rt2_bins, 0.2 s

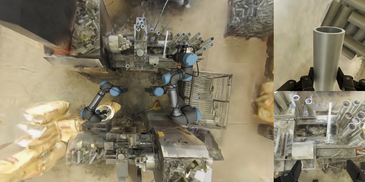R 372 -351 1329, 46 -3 -89, -2 -100 2, 87. L -437 606 501, 11 -48 -87, 27 86 -44, 45. Camera 51 10 2105, -4 -1 -100, 0 -100 1

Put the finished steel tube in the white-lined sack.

0 128 128 128 128 128 128 1 128 128 83 128 128 128 240
